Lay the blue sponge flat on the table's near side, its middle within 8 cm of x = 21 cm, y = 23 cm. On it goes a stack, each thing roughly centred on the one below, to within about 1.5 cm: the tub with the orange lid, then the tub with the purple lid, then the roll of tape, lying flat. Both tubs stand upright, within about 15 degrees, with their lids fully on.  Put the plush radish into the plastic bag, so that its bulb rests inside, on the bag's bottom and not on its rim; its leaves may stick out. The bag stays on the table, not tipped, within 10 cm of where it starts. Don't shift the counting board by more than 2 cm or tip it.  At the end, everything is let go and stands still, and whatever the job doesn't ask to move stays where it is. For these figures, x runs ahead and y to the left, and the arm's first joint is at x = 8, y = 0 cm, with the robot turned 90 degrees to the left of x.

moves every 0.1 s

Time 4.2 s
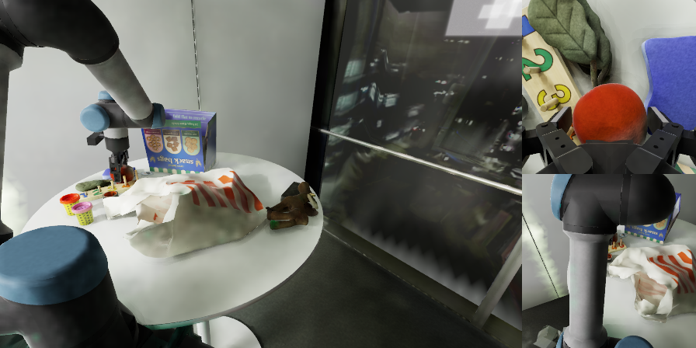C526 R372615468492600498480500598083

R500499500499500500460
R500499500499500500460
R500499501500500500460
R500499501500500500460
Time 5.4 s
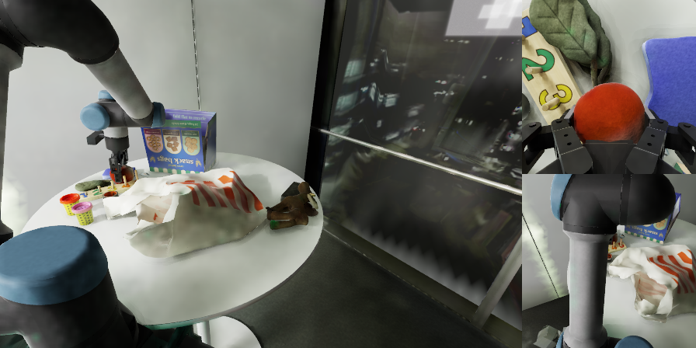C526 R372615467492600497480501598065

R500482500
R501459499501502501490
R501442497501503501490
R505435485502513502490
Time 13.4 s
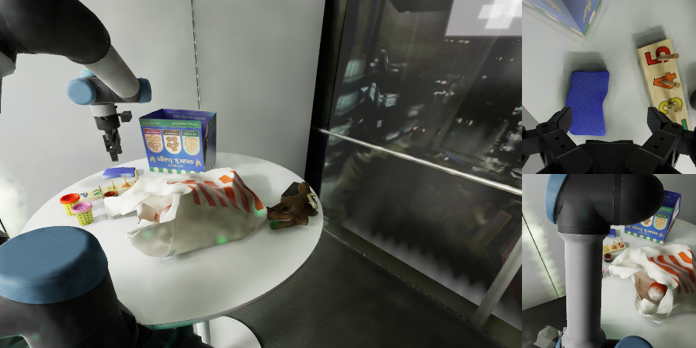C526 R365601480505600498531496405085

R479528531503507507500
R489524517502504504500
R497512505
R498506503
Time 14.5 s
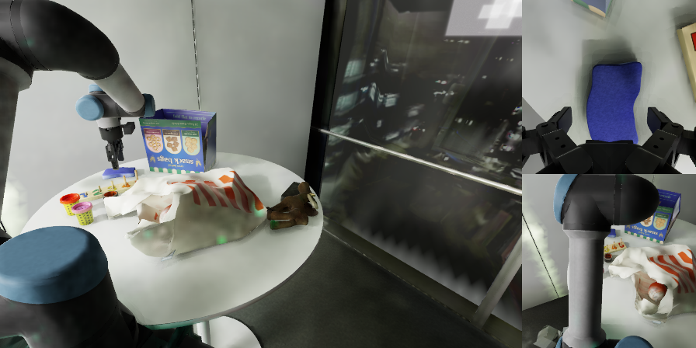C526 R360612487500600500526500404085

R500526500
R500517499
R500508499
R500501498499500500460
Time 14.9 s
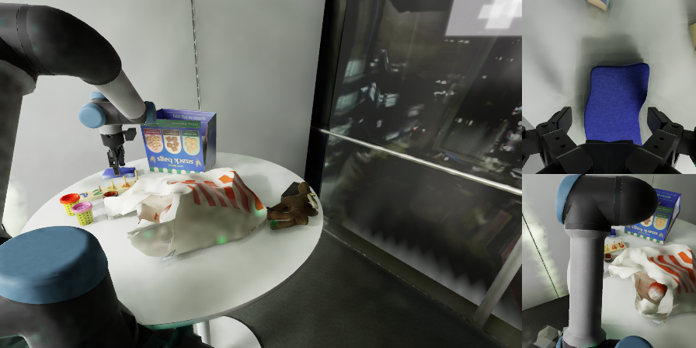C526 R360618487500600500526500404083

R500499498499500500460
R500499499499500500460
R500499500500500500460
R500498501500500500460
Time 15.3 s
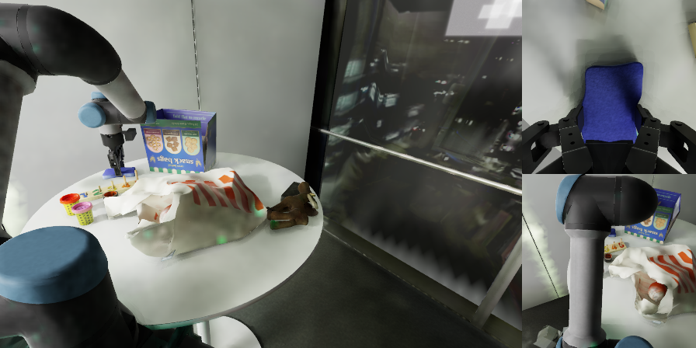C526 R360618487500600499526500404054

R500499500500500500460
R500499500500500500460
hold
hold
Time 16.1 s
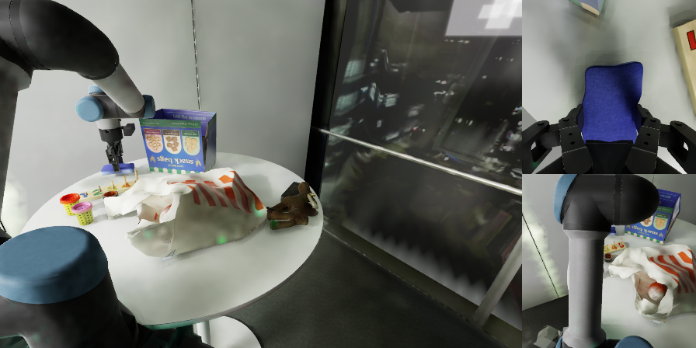C526 R361610483500600499526499404054

R512454453
R515462445
R517473438
R517478436
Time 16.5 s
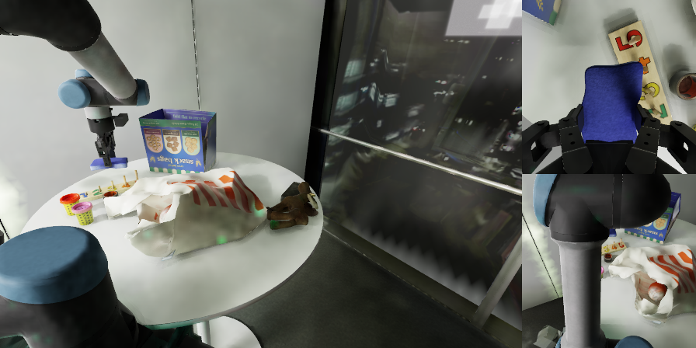C526 R367598463500600499526499404054

R517483434
R517485433
R517489433
R518491432
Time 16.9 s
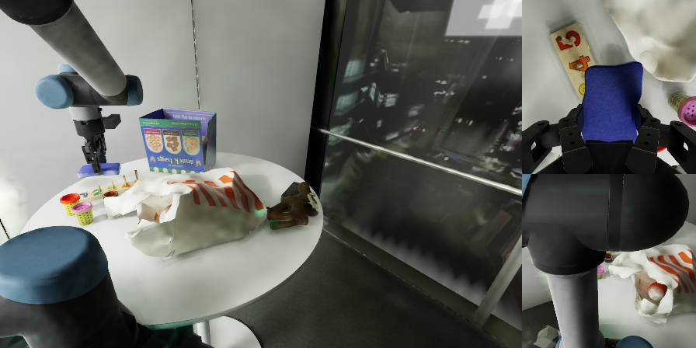C526 R373593438500600499526499404054

R518492433
R518492433
R517493433
R517494432
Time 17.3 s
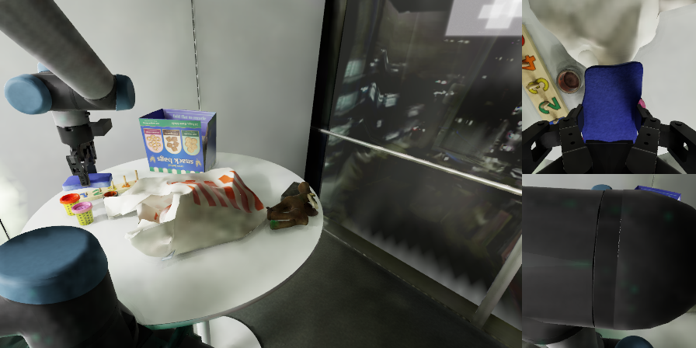C526 R379591414500600499526500404054

R517498432
R518502432
R518509432
R517514433
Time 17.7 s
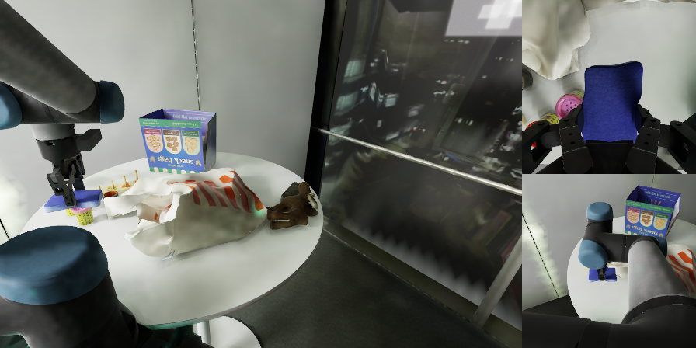C526 R386592389500600500526500404054

R515527440
R514537446
R509550464
R506556477
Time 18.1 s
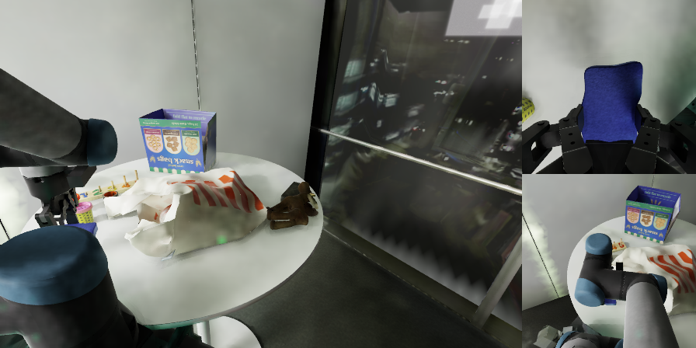C526 R390606372500600500526500404054

R502547491
R501533495
R500514499
R500507499
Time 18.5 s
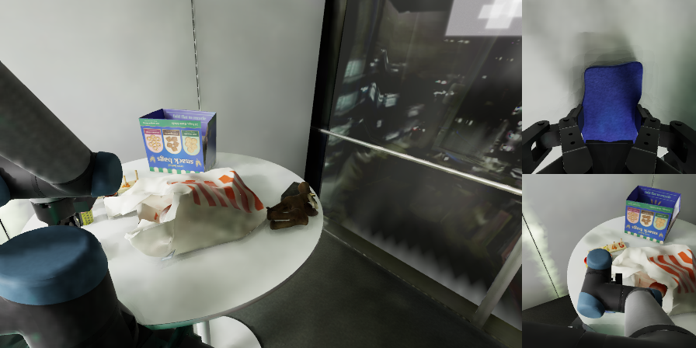C526 R390617370500600500526500404054

R500500499500500500518
R500499499500500500518
R500499499500500500518
R500500499500500500511
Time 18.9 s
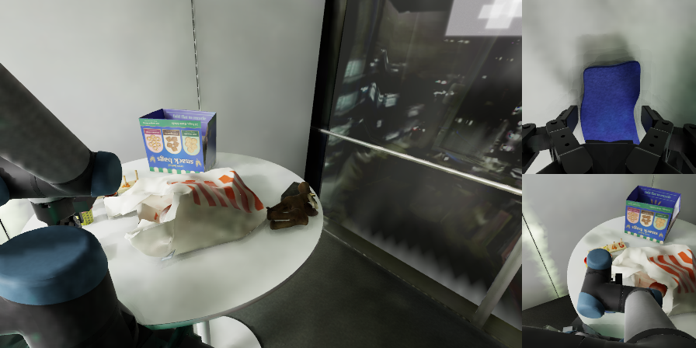C526 R391617370500600500526500404072

hold
hold
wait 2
R500492500
R500483501
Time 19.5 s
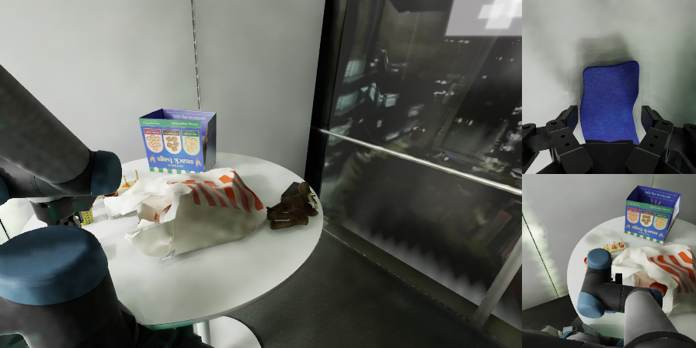C526 R391615370500600500526500404072

R494465511
R487453520
R476452537
R469460548
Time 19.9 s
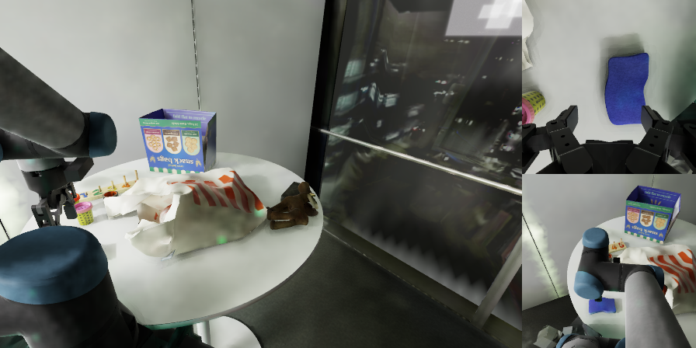C526 R385601378500600500526500404072

R462474559
R460482561
R458493563
R458497563
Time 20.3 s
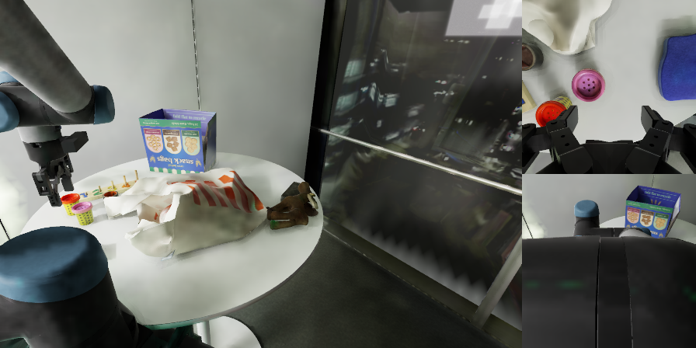C526 R370595400500600500526500404072

R461506559
R465512554
R477517535
R487518520
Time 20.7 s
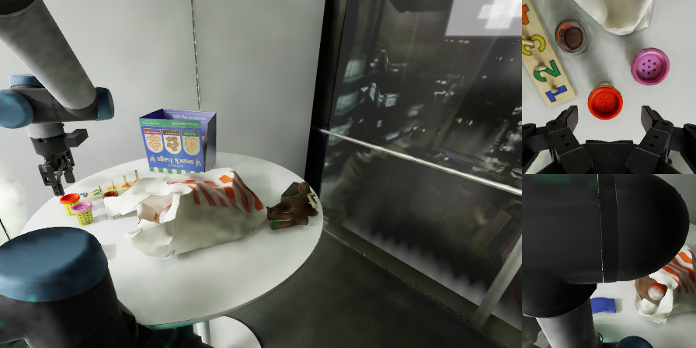C526 R359600416500600500526500403072

R496511506
R498505503
R499499502
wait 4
R500510500
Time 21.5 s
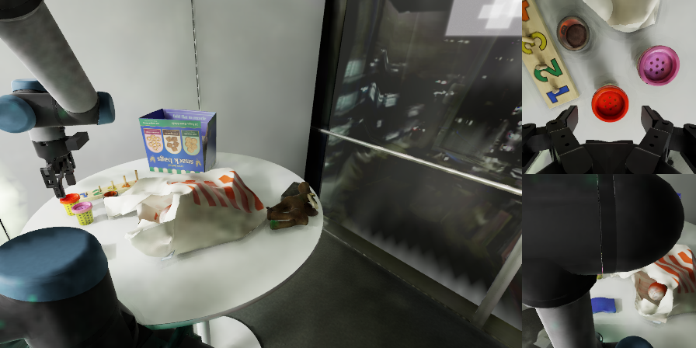C526 R359602418500600500526500404072

R501520500
R501527500
R501527500
R501518499
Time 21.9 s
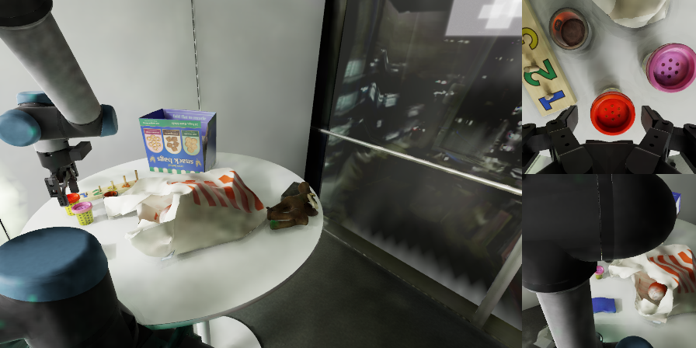C526 R358610418500600500526500404072

R502509498
R502501498500500499460
R502500498500500499460
R501500498500500500460
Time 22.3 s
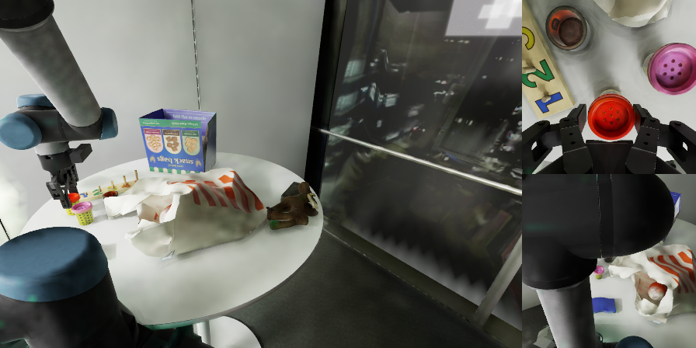C526 R359611418500600500526500404050

R501500498500500500460
R501500498499500500460
R502500498499500500460
R502500499500500500460
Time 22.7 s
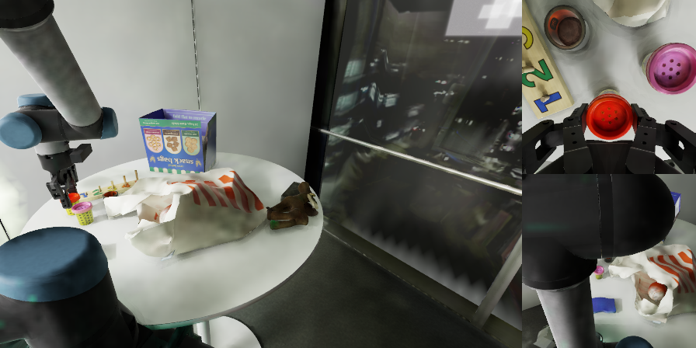C526 R359611418500600500526500404047

hold
hold
hold
hold
R500491499
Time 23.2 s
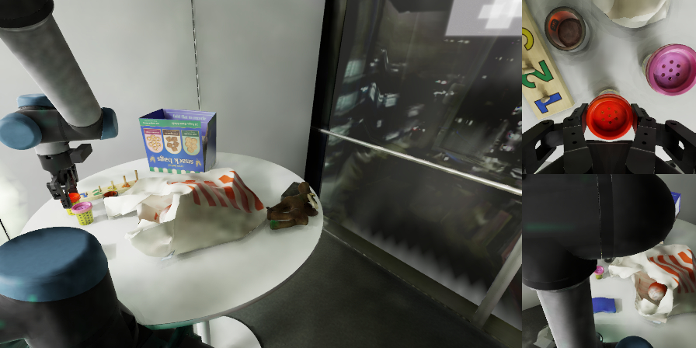C526 R359611418500600500526500404047

R500482499
R501459499
R501443498
R507440489
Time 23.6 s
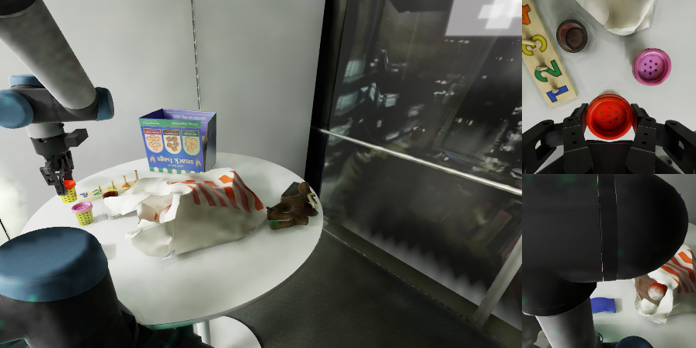C526 R360596416500600500526500404047

R513450480
R524472465
R531489455
R536506446
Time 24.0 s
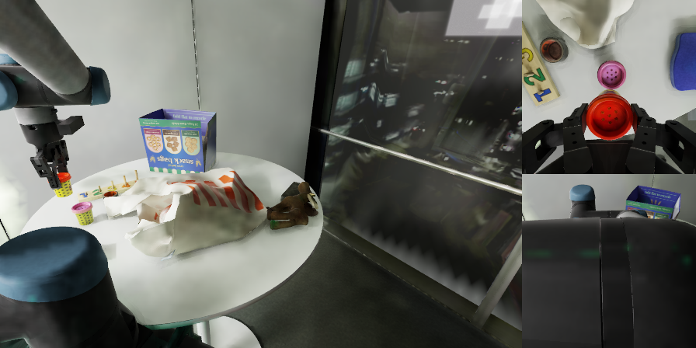C526 R369587402500600500526500404047

R537510444
R538515443
R538517443
R535523446
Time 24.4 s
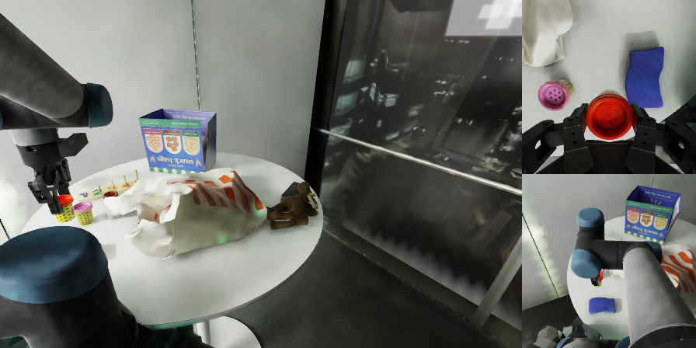C526 R383593381500600500526500404047

R533527450
R522527467
R513523481
R504513494
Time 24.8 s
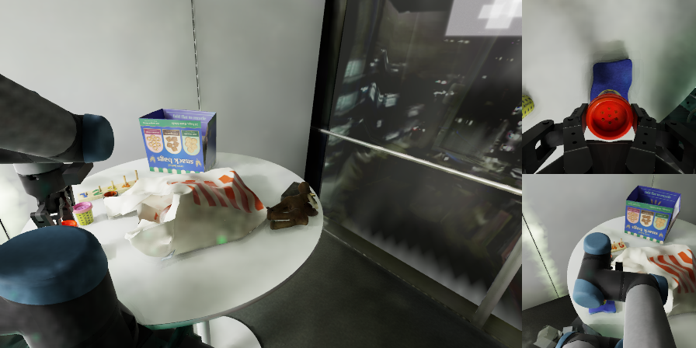C526 R390602370500600500526500404047

R502506497
R500500500
hold
R499506501
R499511501
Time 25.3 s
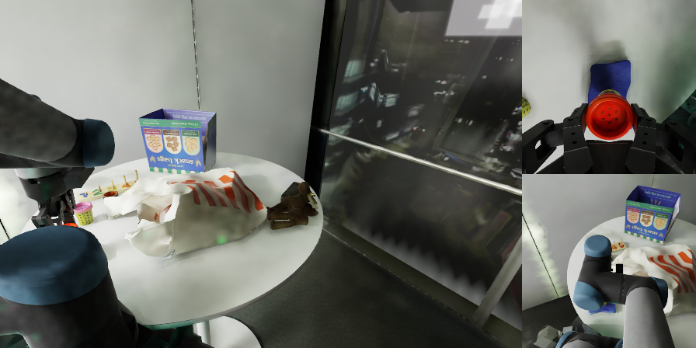C526 R391603370500600501526501404047

R499514500
R499513500
R499509500
R500505499
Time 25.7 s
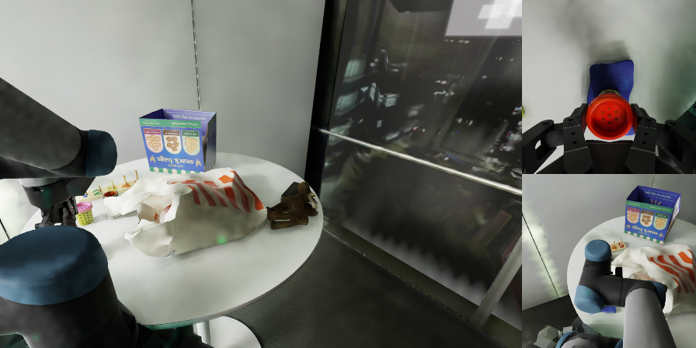C526 R390607370500600501526501404047

R500500499499500500522
R500499499499500500522
R499499500500500500522
R499499501500500500515
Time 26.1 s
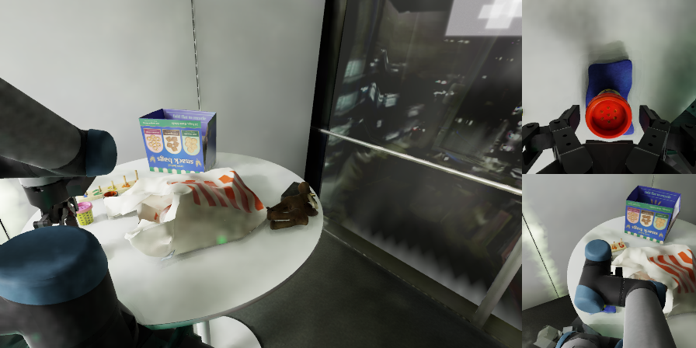C526 R390607370500600500526500404068

R500500501
hold
hold
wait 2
R499491501
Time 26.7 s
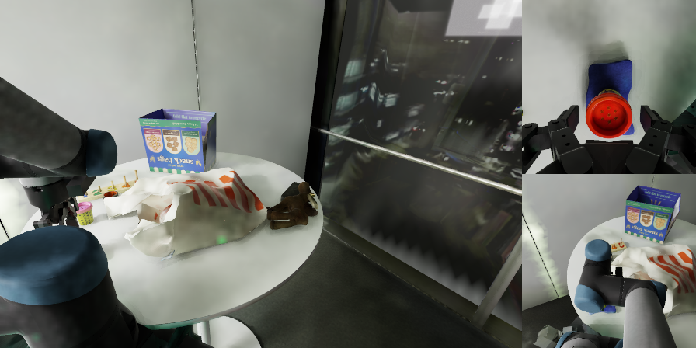C526 R390607370500600500526500404070

R499482501
R496465509
R493455517
R486459534
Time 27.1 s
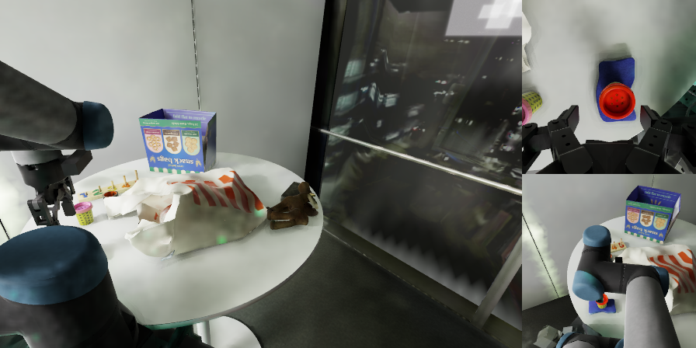C526 R389595374500600500526500404070

R481471545
R475492559
R473503565
R474519562
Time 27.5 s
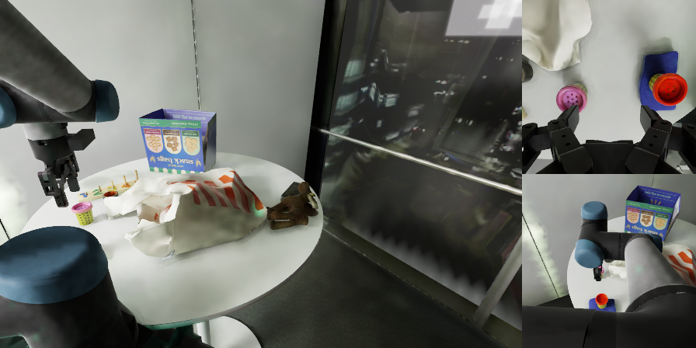C526 R380592394500600500526500404070

R477526555
R486528534
R492524518
R498513504
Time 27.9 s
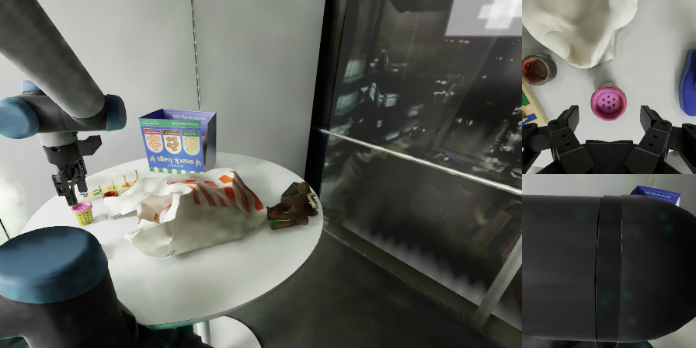C526 R375600406500600500526500404070

R499506502
hold
hold
R501510499
R501520498
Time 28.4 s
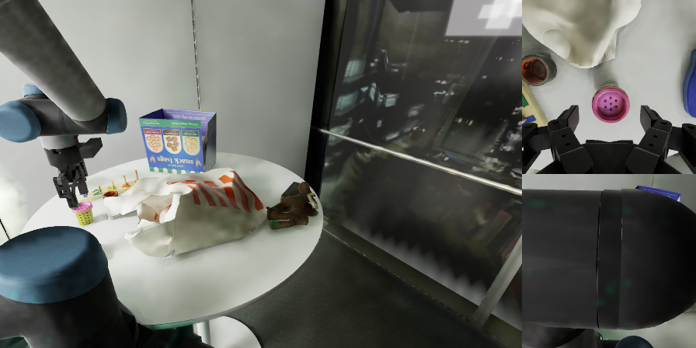C526 R375603406500600500526500404070

R501527499
R501527499
R501517499
R501508498
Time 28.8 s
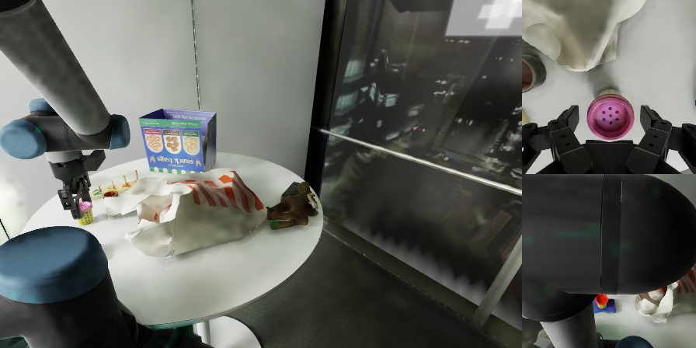C526 R375611406500600500526500404070

R501500499500500500460
R501499499500500500460
R501499499500500500460
R500500499500500500460
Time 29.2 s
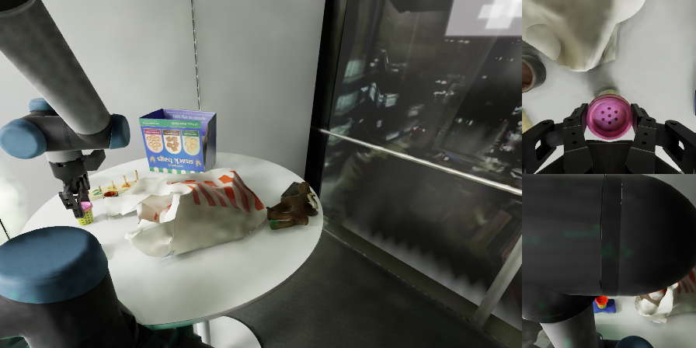C526 R375611406500600500526500404047

R500500499500500500460
R500500499500500500460
R501491499500500500460
R501482499
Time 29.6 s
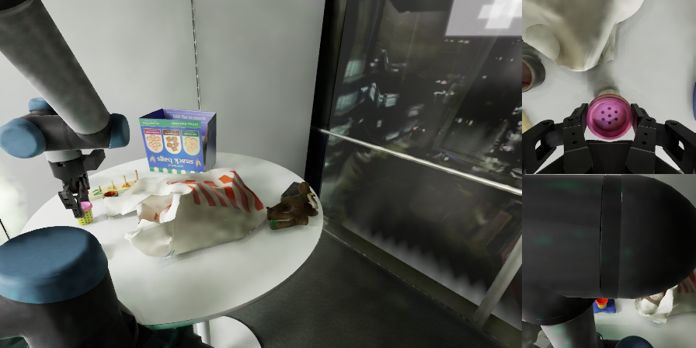C526 R375610406500600500526500404047

R504461491
R506447485
R514444469
R519452458
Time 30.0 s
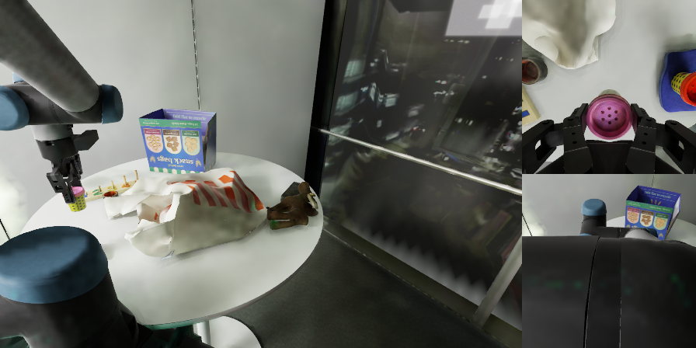C526 R379593397500600500526499404047

R524467445
R525477440
R524494443
R522503448
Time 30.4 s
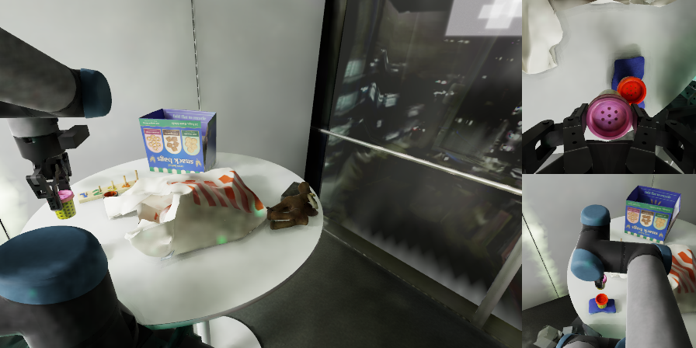C526 R388586377500600500526500404047

R515514467
R508517482
R502513496
R500505498
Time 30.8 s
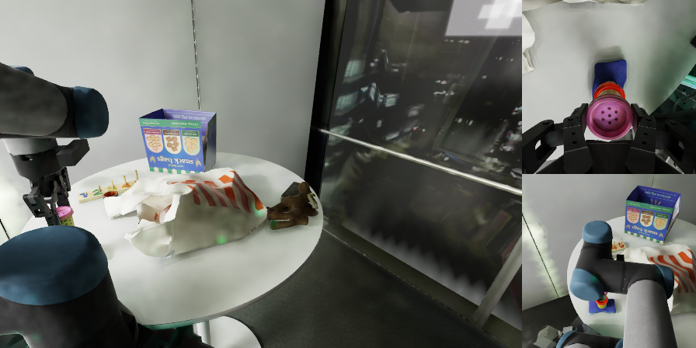C526 R391591370500600500526500404047

hold
hold
R500506501
R500512501
R500515500
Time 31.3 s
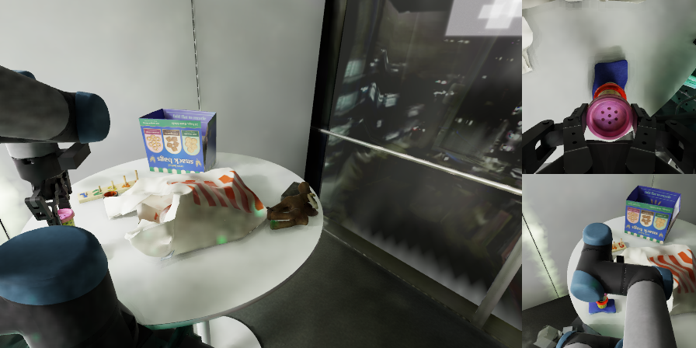C526 R391593370500600500526500404047

R500515500
R500509500
R500504500
R500499499500500500523
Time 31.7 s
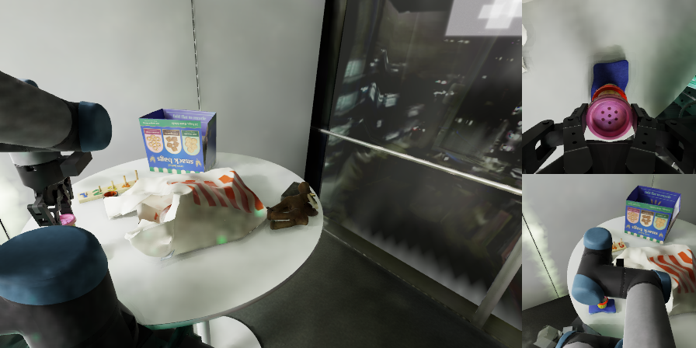C526 R391596370500600500526500404047

R500499500500500500523
R500499500500500500523
R500499501500500500515
hold
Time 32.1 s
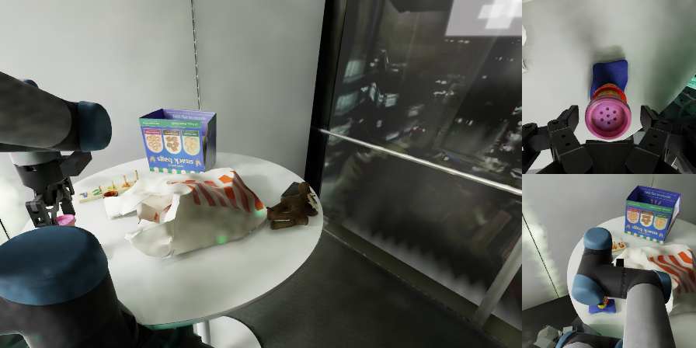C526 R391596370500600500526500404070

hold
hold
R500490501
R500481502
R498463511500504500500
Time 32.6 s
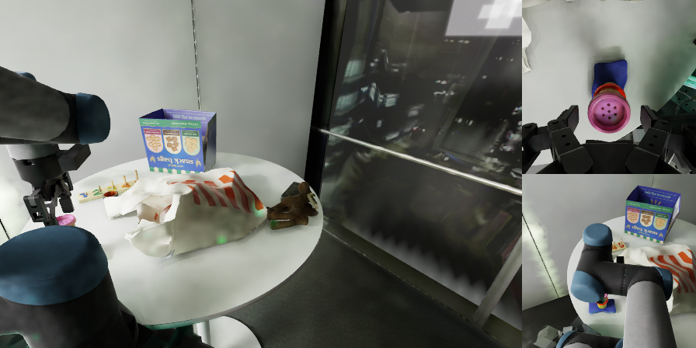C526 R391591370500600500526500403070

R496453519500507500500
R493459538500514500500
R491475550500518500500
R488499565500523500500
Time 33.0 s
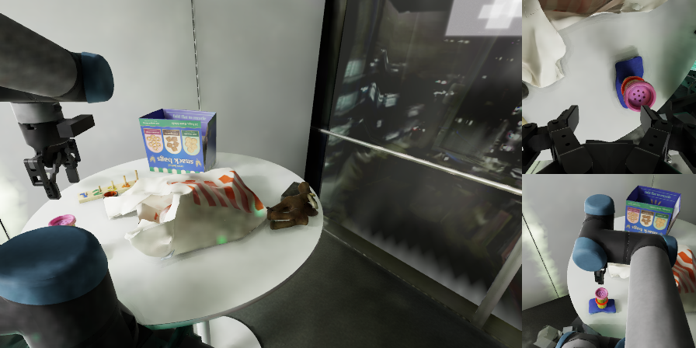C526 R388579385500600500508500400070

R486512570500525500500
R485526572500526500494
R486530571500526500494
R487536568500525500495
